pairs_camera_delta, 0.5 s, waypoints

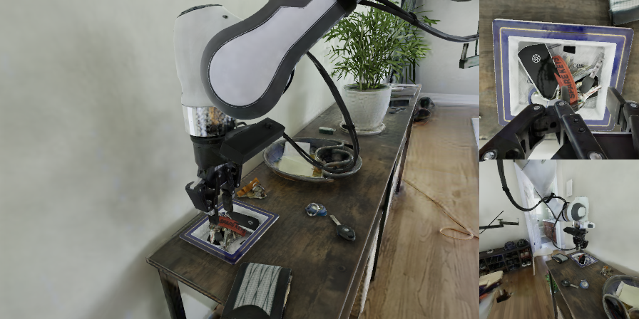R -35 102 537, 6 91 41, -56 38 -74, 42. Camera 396, -8 -90 -43

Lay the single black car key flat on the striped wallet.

position x=+0 y=-20 z=-11 rotation rx=+0.4 ry=+0.2 rz=+0.0 grip=-1
